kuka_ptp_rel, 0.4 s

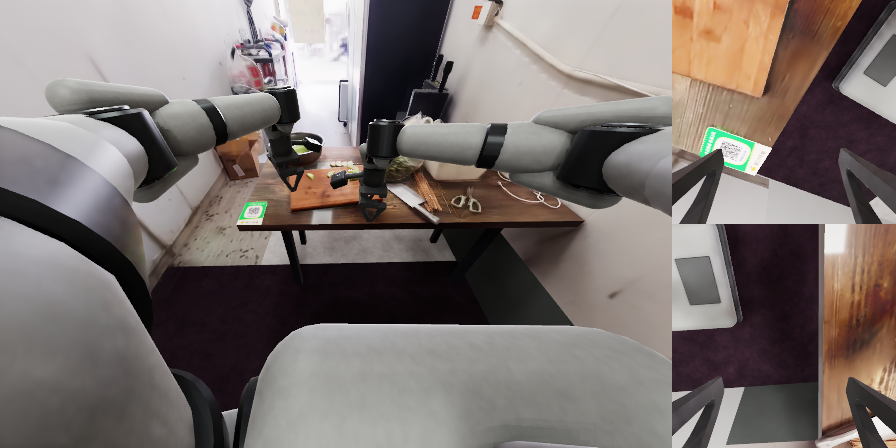R joints -72 24 -69 -96 1 66 -72, 510 -29 115, 0 0 -100, 100 -7 0, 89. L joints -73 33 -60 -75 -4 60 -81, 588 212 157, 0 0 -100, -88 -48 0, 89. Torso joints 499. Base. Camera 63 61 500, 70 1 -71, 1 -100 0

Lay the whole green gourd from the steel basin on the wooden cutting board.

R: GRIP(88.9)
SET_base({forward 19.4, left 1.7, turn_left 0.00})
